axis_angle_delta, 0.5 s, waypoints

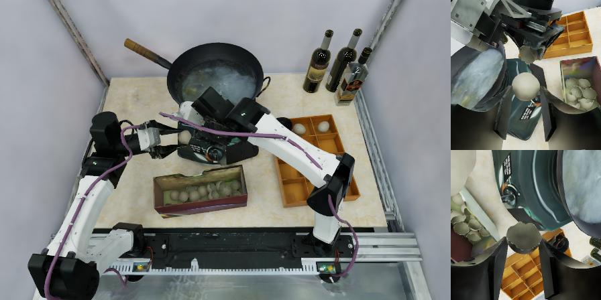R 286 23 256, 46 36 -81, 87 -35 34, 41. L 253 130 293, 28 -95 -10, -90 -22 -36, 40. Camera -154 -25 959, 48 3 -88, 0 -100 -4

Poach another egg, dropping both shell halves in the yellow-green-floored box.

right position: -5.9 -0.3 -4.8; rotation: -0.39 0.52 -0.75 13.2; gripper: 3.0
left position: -4.9 2.6 -6.9; rotation: 0.28 0.73 0.62 8.5; gripper: 2.9
